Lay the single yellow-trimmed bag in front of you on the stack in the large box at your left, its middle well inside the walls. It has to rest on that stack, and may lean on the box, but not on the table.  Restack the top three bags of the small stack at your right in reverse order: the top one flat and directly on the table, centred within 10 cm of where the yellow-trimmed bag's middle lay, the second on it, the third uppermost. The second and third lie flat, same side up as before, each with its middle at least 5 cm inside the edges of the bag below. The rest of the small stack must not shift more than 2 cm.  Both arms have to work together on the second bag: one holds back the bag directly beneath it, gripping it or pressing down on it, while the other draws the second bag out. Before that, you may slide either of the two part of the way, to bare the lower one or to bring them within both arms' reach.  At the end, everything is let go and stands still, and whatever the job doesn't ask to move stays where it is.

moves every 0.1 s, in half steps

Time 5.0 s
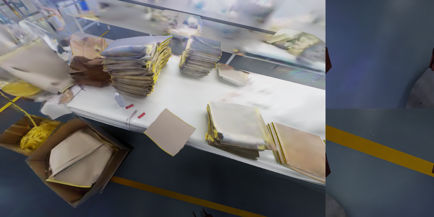C560 R612795146497597526599500513092e631683046 L421796105499597525600498509092e425675009 E500542

B504498497
L497498508 B508495496
R502500496 L499498508 B512492496
L500498504 B516490495
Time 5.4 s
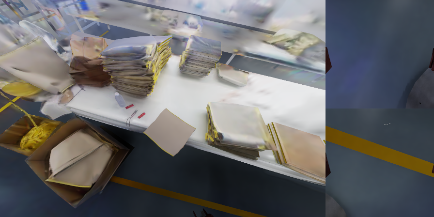C560 R614795147497597526599500512092e631683047 L422796107499597525600498508092e426675011 E500542

L498498504 B517489495
L498498504 B518489495
B517489495
B517489495
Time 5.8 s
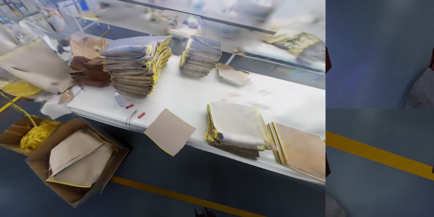C560 R617795151497597526599500511092e633683050 L425796113500597525600498507092e428675016 E500542

B517489494
B517489494
B518489494
B518489495
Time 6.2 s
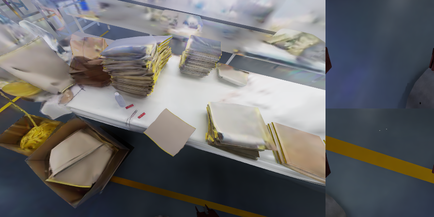C560 R620795154498597526599500510092e636683054 L428796118500597525600498506092e430675022 E500542

B518489495
B517489495
B517489495
B517489495
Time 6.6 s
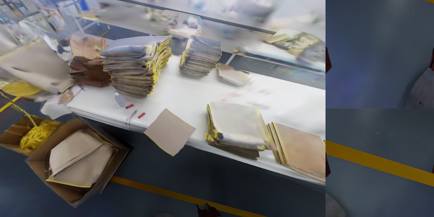C560 R623795158498597526600500509092e638683057 L431796124500597525600498505092e432675027 E500542

B517490494
B517490494
B517489495
B517489495
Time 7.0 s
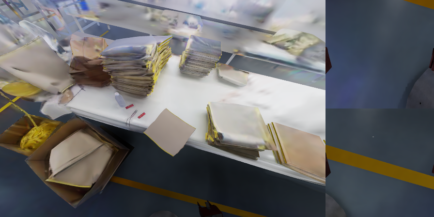C560 R627795162498597526600500508092e640683060 L434796129500597525600498504092e433675033 E500542

B518489495
B518489495
B518489494
B517489494
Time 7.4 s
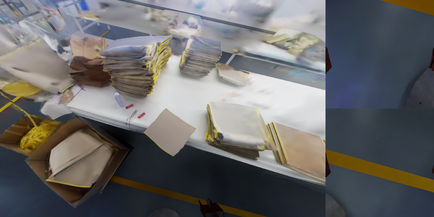C560 R630795165498597526600500507092e643683064 L437796135501597525600498503092e436675038 E500542

B517489494
B517489495
B517489495
B518489495
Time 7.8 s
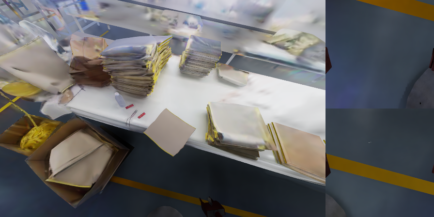C560 R634795169499597526600500506092e645683067 L440796140501597525600498502092e438675044 E500542

B518489495
B518489495
B517489495
B517490494
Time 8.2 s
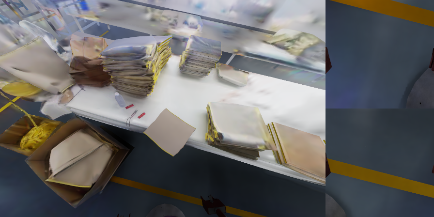C560 R637795172499597526600500505092e647683071 L443796146501597525600498501092e440675049 E500542

B517490494
B517490495
B517489495
B517489495
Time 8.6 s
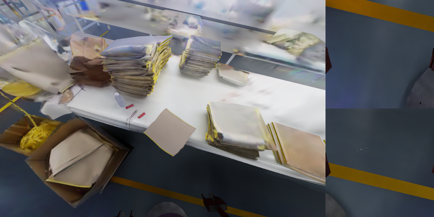C560 R640795175499597526600500504092e650683074 L446796151501597525600498500092e442675055 E500542

B518489495
B518489494
B518489494
B517489494
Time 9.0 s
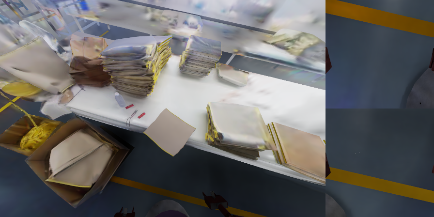C560 R644795179499597526600500503092e652683077 L449796157502597525600498499092e444675060 E500542

B517489494
B517489495
B517489495
B518489495
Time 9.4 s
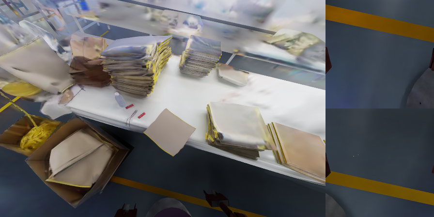C560 R647795182500597526600500502092e655683080 L453796162502597525600498498092e447675066 E500542

B518489495
B518490495
B517490495
B517490495
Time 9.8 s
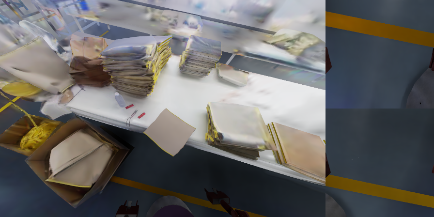C560 R651795186500597526600500501092e657683084 L456796167502597525600498497092e449675071 E500542

B517489494
B517489494
B518489494
B518489495
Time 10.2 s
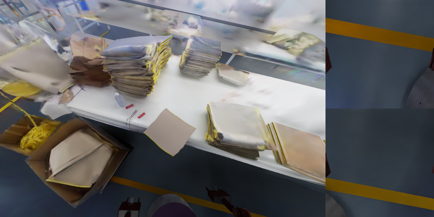C560 R655795189500597526600500500092e660683087 L460796173503597525600498496092e451675076 E500542

B518489495
B517489495
B517489495
B517489494
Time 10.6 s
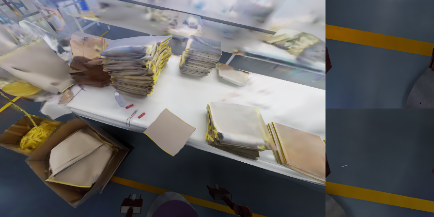C560 R658795192500597526600500499092e662683090 L463796178503597525600498495092e454675082 E500542

B517490495
B518490495
B518490495
B518489494
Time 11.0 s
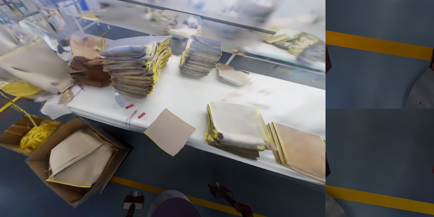C560 R662795195501597526600500498092e665683093 L466796183503597525600498494092e456675087 E500542

B517489494
B517489494
B517489495
B517489495
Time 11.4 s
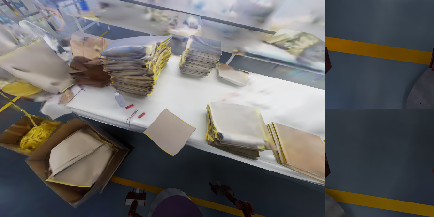C560 R666795198501597526600500497092e667683096 L470796188503597525600498493092e459675092 E500542

B518489495
B518489495
B518490495
B518490494
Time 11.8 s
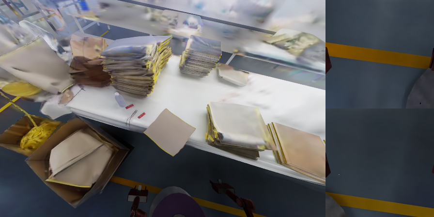C560 R669795202501597526600500496092e670683099 L474796193503597525600498492092e462675097 E500542

B517490494
B517489494
B517489495
B517489495
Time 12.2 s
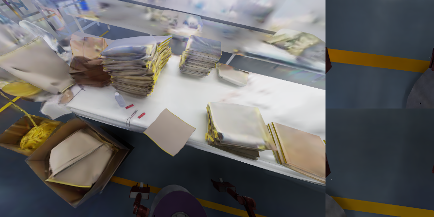C560 R673795205502597526600500495092e673683102 L477796198504597525600498491092e464675103 E500542

B518489495
B518489495
B518489495
B518489494
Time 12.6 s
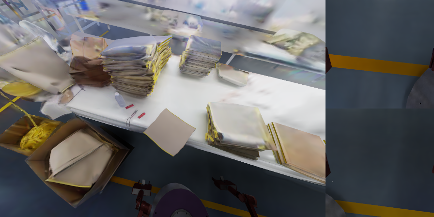C560 R677795208502597526600500494092e676683106 L481796204504597524599498490092e467675108 E500542

B517490494
B517490494
B517490495
B517490495
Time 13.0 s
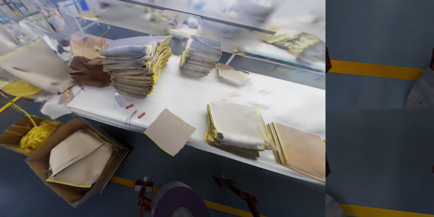C560 R680795211502597526600500493092e678683109 L485796209504597524599498489092e470675113 E500542

B517489495
B518489495
B518489494
B514492496
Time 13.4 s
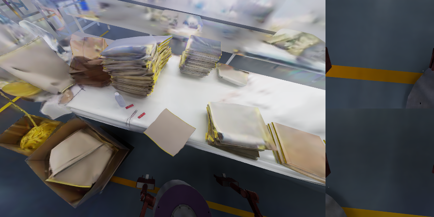C560 R684795214502597526600500492092e681683111 L489796213505597524599498488092e472675118 E500542

B509495497
B505497498
hold
hold
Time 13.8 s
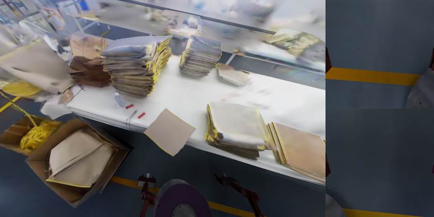C560 R686795214502597526600500491092e682683112 L490796215505597524599498488092e474675120 E500542

hold
hold
L502492504502502502468
L505484506507506505468
L507466511513512511489
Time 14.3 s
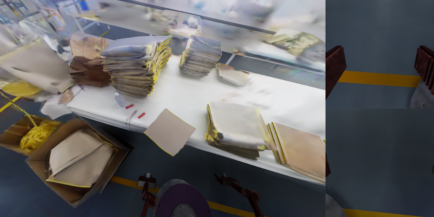C560 R686795214502597526600500491092e682683112 L490793217502596528599503484063e475674118 E500542

L510452517518516514500
L515440523522520518500
L517430524526524521500
L517426524529526523500
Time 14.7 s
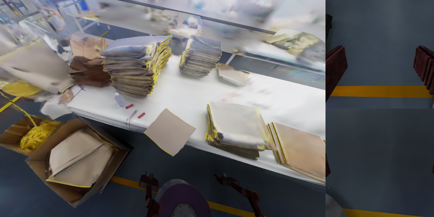C560 R686795214502597526600500491092e682683112 L493779222495589546593521470061e479668110 E500542

L519424524527526523500
L519424524527524523500
L519426524528524521500e509470469
L519426524526526521500e495472472
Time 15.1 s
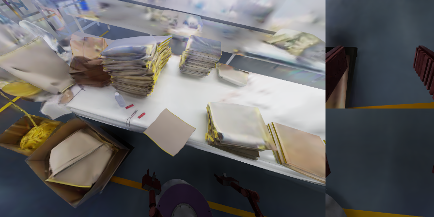C560 R686795214502597526600500491092e682683112 L497762229491575565580544460061e484661102 E500542

L515426527527528525500
L517424526529526523500
L517426524527526523500e464484488
L517426526527526525500e428492502
